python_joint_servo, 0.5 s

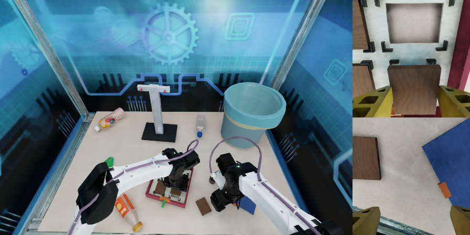R joints 16 77 47 -60 0 -14, 195 -250 73, 0 0 -100, 50 -87 0, 71. L joints -54 127 102 -62 0 -41, 257 -49 51, 4 -3 -100, -24 -97 2, 45. Camera -42 -63 807, 69 3 -72, 2 -100 -1
right.servo_j([0.274, 1.348, 0.825, -1.049, 0.007, -0.239])
right.gripper.move(0.071)
left.servo_j([-0.939, 2.211, 1.780, -1.083, -0.002, -0.712])
left.gripper.move(0.045)

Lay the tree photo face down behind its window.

right.servo_j([0.272, 1.351, 0.827, -1.061, 0.006, -0.239])
left.servo_j([-0.941, 2.215, 1.769, -1.083, -0.002, -0.715])
left.gripper.move(0.000)
